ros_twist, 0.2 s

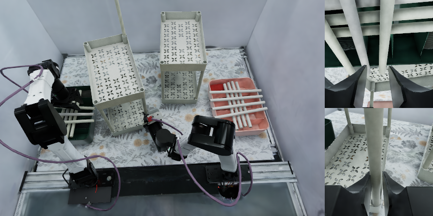R 261 51 128, 92 39 6, 39 -92 0, 15. L 315 371 129, -2 -1 -100, 100 -9 -2, 34. Camera -173 -25 929, 49 0 -87, -4 -100 -2

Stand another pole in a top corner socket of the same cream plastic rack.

right_twist: {linear: {x: 0.000, y: 0.000, z: 0.000}, angular: {x: 0.00, y: 0.00, z: 0.00}}
right_gripper: {position: 0.000}
left_twist: {linear: {x: -0.007, y: -0.003, z: -0.075}, angular: {x: 0.02, y: 0.02, z: 0.00}}
left_gripper: {position: 0.034}
